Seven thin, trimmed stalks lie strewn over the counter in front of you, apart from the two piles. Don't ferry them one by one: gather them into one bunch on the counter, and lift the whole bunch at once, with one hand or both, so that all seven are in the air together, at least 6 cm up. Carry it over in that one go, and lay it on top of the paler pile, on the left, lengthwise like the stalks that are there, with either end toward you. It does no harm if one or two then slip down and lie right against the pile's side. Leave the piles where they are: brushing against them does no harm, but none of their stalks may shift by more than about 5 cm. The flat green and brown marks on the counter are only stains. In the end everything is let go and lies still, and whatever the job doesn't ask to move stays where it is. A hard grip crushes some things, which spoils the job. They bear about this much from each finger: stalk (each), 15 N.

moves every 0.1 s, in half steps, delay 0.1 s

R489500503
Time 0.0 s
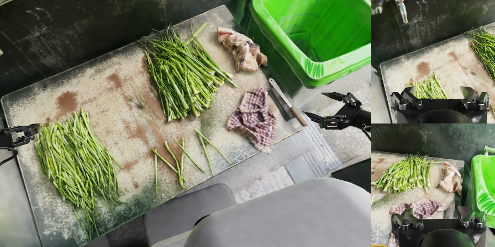C571 R592681327446555564576500564088e635652196 L400646296498581558600498506088e440552178

R475498505
R442496510499496502500e518468516
R415494514501492504500e527458528
R389498512499490504500
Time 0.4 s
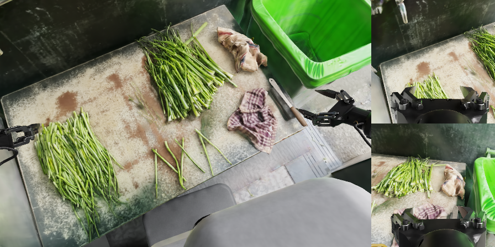C571 R582680329444554563576501565088e638649200 L400646296498581558600498506088e440552178

R371496514498490506500
R359502506494492504500e537480580
R359510500491494503500e539464593
R359528481485494499500
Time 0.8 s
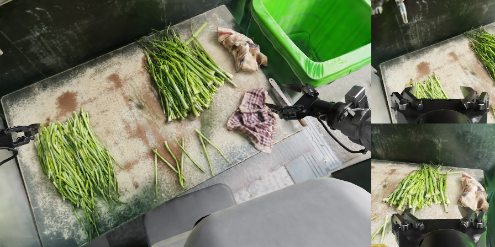C571 R556680333440554559573507568088e644645216 L400646296498581558600498506088e440552178

R363534474483496501500
R371548462478500495500e521450646
R385564454475502487500e510430676
R400584438472502482477
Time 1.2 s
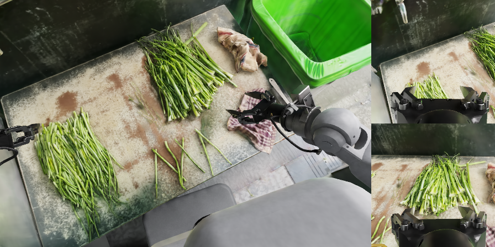C571 R533688328443563553575514564088e648638240 L400646296498581558600498506088e440552178

R418594435471504478477
R447604426471506467485
R471608421473508455500
R490592427478506459500
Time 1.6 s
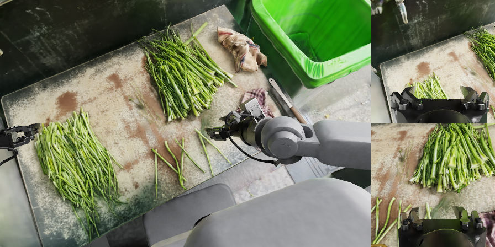C571 R518710313465585539583509555066e635626284 L400646296498581558600498506088e440552178

R502578442484504465500
R507554465491504476500
R503532478494502485500
R501514492496502494500
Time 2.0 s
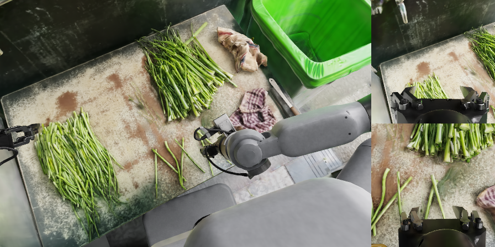C571 R518722304483593532585498552066e617623306 L400646296498581558600498506088e440552178

R498504499
hold
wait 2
R500510500
R499520497
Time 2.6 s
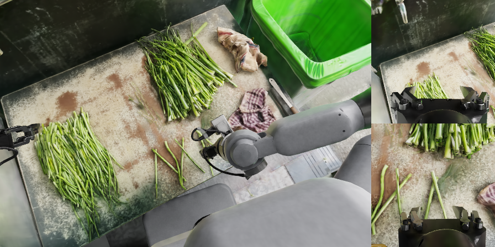C571 R518723304483593531585498552066e615624308 L400646296498581558600498506088e440552178

R499526496
R499528496
R501522498
R501516498
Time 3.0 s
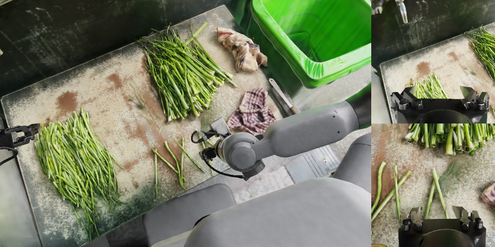C571 R518728304483594531585498552066e614626309 L400646296498581558600498506088e440552178

R498506499500500500483
R501500498500500500483
R500498500500500500473
R500498500500500500482
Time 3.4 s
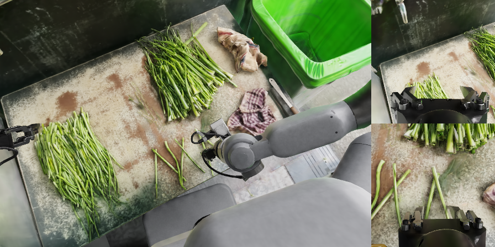C571 R518729304483594531585498552044e614626309 L400646296498581558600498506088e440552178

R500500500500500500474
R500502500500500500481
R500502500500500500488
hold
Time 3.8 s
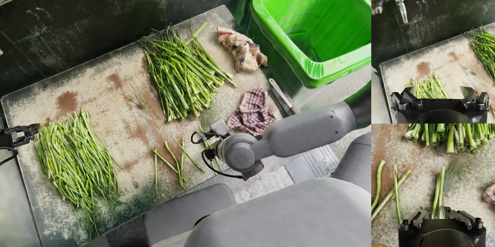C571 R518728304483594531585498552019e614626309 L400646296498581558600498506088e440552178

hold
hold
hold
hold
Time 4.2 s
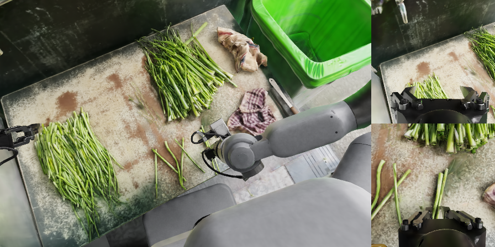C571 R518729304483594531585498552018e614626309 L400646296498581558600498506088e440552178

R500500500500500500495
R500500500500500500495
R500500500500500500492
R501500498500500500493
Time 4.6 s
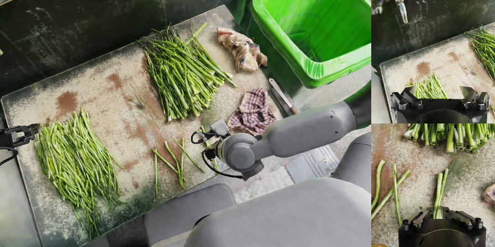C571 R518729304483594531585498552014e614626309 L400646296498581558600498506088e440552178

R501488498500500500494
R500476500500500500495
R492452499
R487438496502500501506
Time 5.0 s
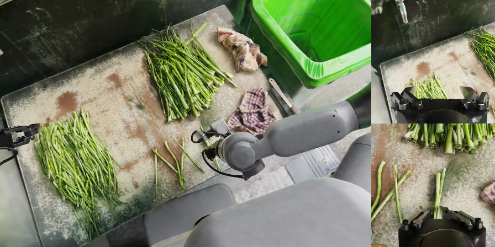C571 R518724303484594530586498552012e611625310 L400646296498581558600498506088e440552178

R449454483501508503500
R416476468500516506500
R394490459500518506500
R387498454498520506500e326504563
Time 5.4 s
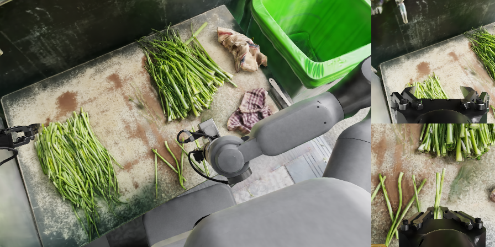C571 R503718298485593532591500542012e593623318 L400646296498581558600498506088e440552178

R381500452497520508500e324508543
R381498459498522506500
R382498455498522506500
R383498457497522508500
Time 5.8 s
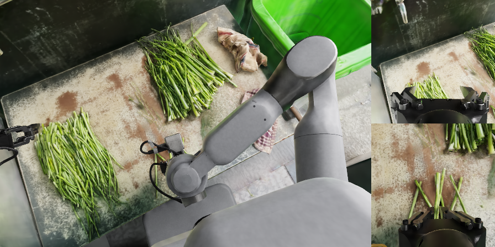C571 R482718289486593533596505528012e563626325 L400646296498581558600498506088e440552178

R410510466498518506500
R434518478499514504500
R468534489500506500500e463540492
R490546499e489542496
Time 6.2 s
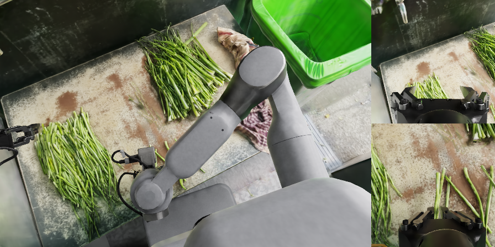C571 R464721283486593534598509517012e542632324 L400646296498581558600498506088e440552178

R503542499
R500526500
R498512499499500502516
R498504499499500502516
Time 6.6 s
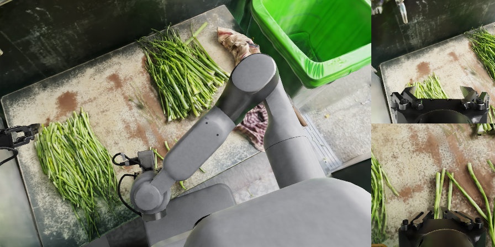C571 R464728283487593534598508517015e541637323 L400646296498581558600498506088e440552178

R500498500500500500512
hold
R500486500
R500474500
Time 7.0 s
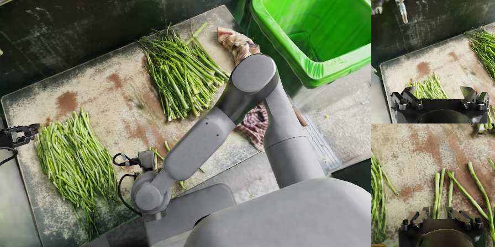C571 R464727283487593533598508517027e542636323 L400646296498581558600498506088e440552178

R518458510501492498540
R539450521501486496540
R577466542503474492528
R608488555504462489509
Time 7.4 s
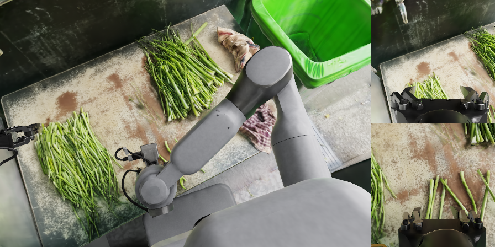C571 R472719288486593533596505528065e553630325 L400646296498581558600498506088e440552178

R608500550504466489500
R591500538504470493500
R552510521501482496500e562466491
R523522506501494498500e514480496
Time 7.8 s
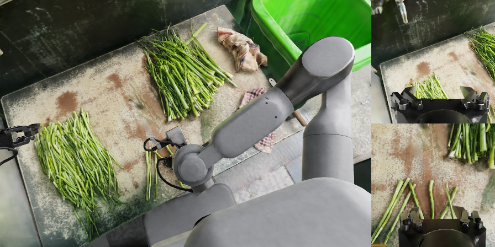C571 R491720296485594532588499547067e575624325 L400646296498581558600498506088e440552178

R506514502
R503504499
R499500497
hold
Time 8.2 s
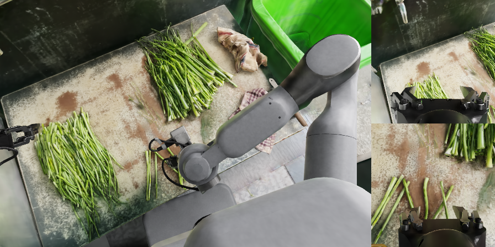C571 R492722297485593532588498548067e576622324 L400646296498581558600498506088e440552178

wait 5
R500510500
R500522500
R504528499
R504528501
R504522501
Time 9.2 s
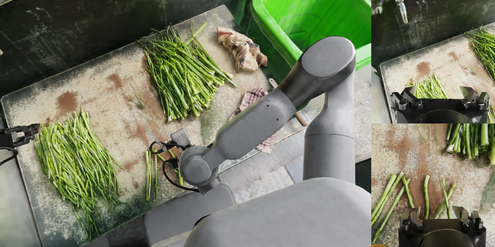C571 R492726296484593532588498548067e575624325 L400646296498581558600498506088e440552178

R504516501e491496501
R501506503500500500481e491490501
R501498504501500498481
R501498504501502498468
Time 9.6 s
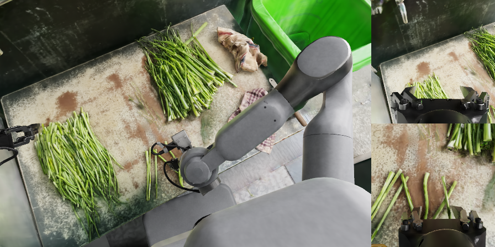C571 R492729296484593532588498548056e574624325 L400646296498581558600498506088e440552178

R499498504500502500478
R501500504500500500487
R501500504
R501500504
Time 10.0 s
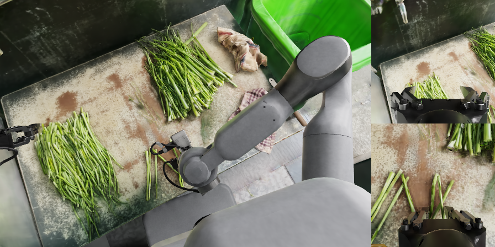C571 R492728296484593532588498548030e574624325 L400646296498581558600498506088e440552178

hold
hold
hold
hold
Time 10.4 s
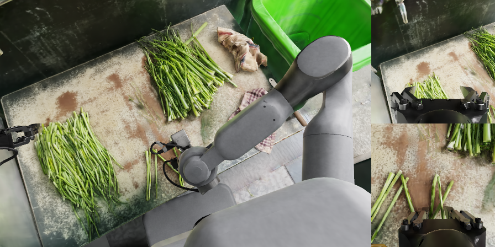C571 R492728296485593532588498548030e574624325 L400646296498581558600498506088e440552178

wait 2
R500500500500500500495
R500502500500500500495
R500502500500500500491
R501502498500500500491
R501502498500500500491
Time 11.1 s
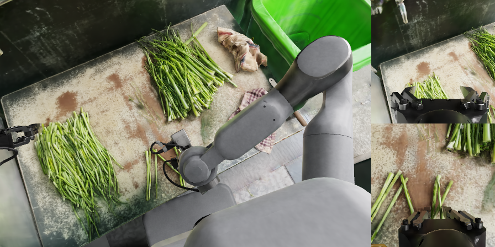C571 R492728297485593532588498548020e574624325 L400646296498581558600498506088e440552178

R501502498500500500491
R501502498500500500492
R501500498500500500494
R501486498
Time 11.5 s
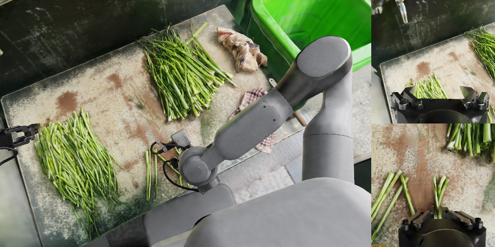C571 R492729297484593532588498548011e574623325 L400646296498581558600498506088e440552178

R500474500
R488452498499504502500
R477440492499508502500
R434460476499520508500
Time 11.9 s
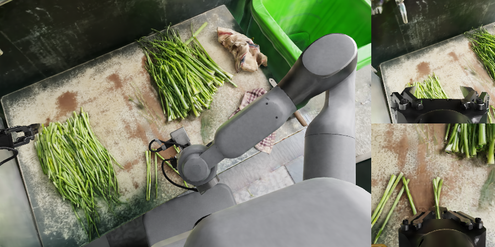C571 R491721296486594532589498545007e570622325 L400646296498581558600498506088e440552178

R402484459498532512500
R394498452496534511500
R396498457496534511500
R429516472496522507500e425556490
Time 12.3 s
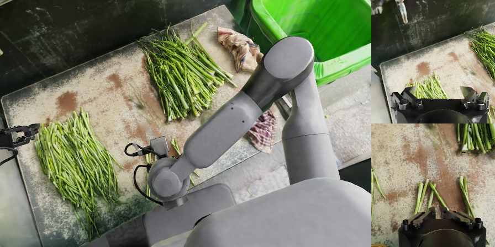C571 R470719287486593534597507522007e552627325 L400646296498581558600498506088e440552178

R462534487499512504500e464558494
R487536494497506501500
R497526497
R499512504500500500527
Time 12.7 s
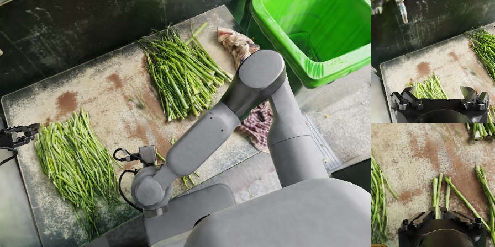C571 R465724285486593533598508517007e543634324 L400646296498581558600498506088e440552178

R499504502500500500527
R497498501500500500519
R497498501500500500505
R497488501
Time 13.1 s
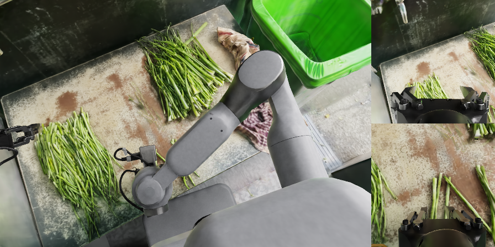C571 R465725285487593533598508516034e544634324 L400646296498581558600498506088e440552178

R497476501
R511466506503484499495
R527462509504466495495
R542476514504450493494
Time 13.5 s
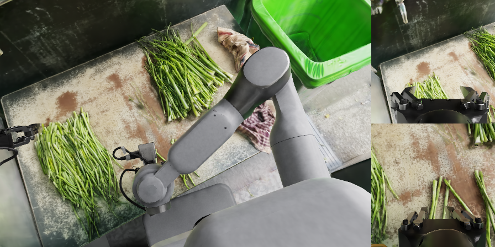C571 R468720286485593532596505528031e550630325 L400646296498581558600498506088e440552178

R549492516504438493500
R558502517505436491500
R556500516507436492500
R537510510504464495500
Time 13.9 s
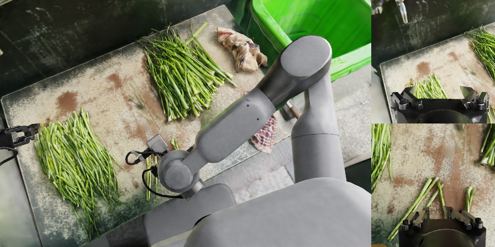C571 R479719289476593526572499570027e565624326 L400646296498581558600498506088e440552178

R518522502501490498500
R503516497
R503506499
hold
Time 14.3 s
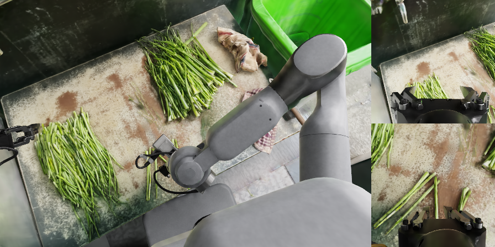C571 R482722290476593526569498573027e570623325 L400646296498581558600498506088e440552178

hold
R500510500500504500500
R500520500500508500500
R500528500501508498500
R499528502501508498500
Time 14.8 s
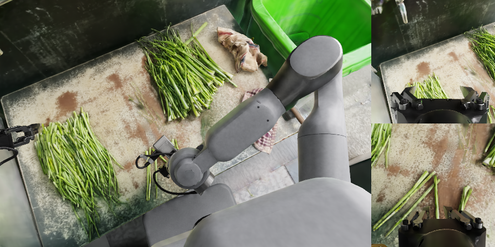C571 R481725290477593527571498570027e569625326 L400646296498581558600498506088e440552178

R502522501
R502516501
R500508500500500500479e494490500
R500504500500500500479e494486500
